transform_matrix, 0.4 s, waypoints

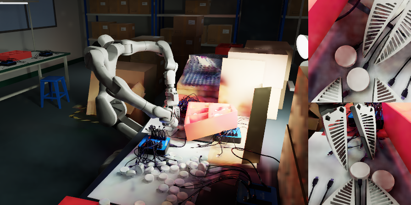R 485 15 36, -9 81 -58, 99 11 0, 18. L 473 78 44, 18 -23 -96, -79 -61 -1, 58. Camera 952 -1672 845, -32 88 -34, 94 34 0
right matrix: -0.061 0.994 -0.091 0.485 0.573 0.110 0.812 0.015 0.818 -0.003 -0.576 0.036; gripper: 0.018
left matrix: 0.584 -0.791 0.183 0.473 -0.757 -0.612 -0.228 0.078 0.292 -0.006 -0.956 0.044; gripper: 0.058

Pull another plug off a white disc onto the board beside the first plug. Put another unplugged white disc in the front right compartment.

right matrix: -0.061 0.994 -0.093 0.482 0.573 0.111 0.812 0.029 0.817 -0.004 -0.577 0.018; gripper: 0.019
left matrix: 0.578 -0.795 0.182 0.475 -0.761 -0.606 -0.229 0.076 0.292 -0.006 -0.956 0.016; gripper: 0.059
